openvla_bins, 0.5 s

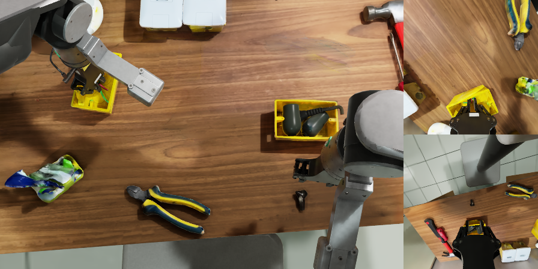R 175 67 710, 1 23 97, -98 -18 6, 34. L -194 -97 880, 1 24 97, -51 83 -21, 11. Camera 850, -1 -24 -97

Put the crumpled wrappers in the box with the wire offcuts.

128 128 128 128 128 128 127 128 122 106 128 130 137 47
